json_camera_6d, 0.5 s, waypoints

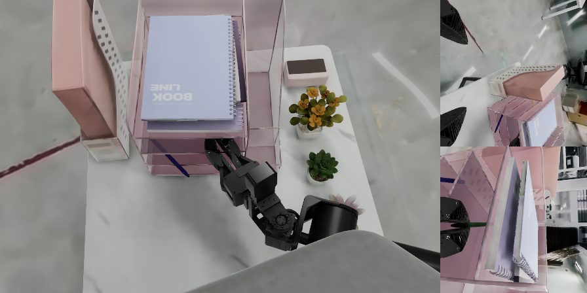R -19 -23 801, -50 -70 51, 86 -46 21, 6. L -427 139 498, 21 -47 86, 97 24 -10, 92. Camera 885, 0 -41 -91
{"right": {"position": [-0.019, -0.023, 0.801], "rotation": [-0.093, -0.547, -0.832, 0.862, -0.463, 0.207], "gripper": 0.006}, "left": {"position": [-0.427, 0.139, 0.498], "rotation": [0.158, -0.850, -0.502, 0.966, 0.239, -0.101], "gripper": 0.092}}

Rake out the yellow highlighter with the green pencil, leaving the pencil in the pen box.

{"right": {"position": [-0.027, -0.029, 0.804], "rotation": [-0.097, -0.549, -0.830, 0.861, -0.464, 0.206], "gripper": 0.000}, "left": {"position": [-0.427, 0.139, 0.498], "rotation": [0.158, -0.850, -0.502, 0.966, 0.239, -0.101], "gripper": 0.092}}
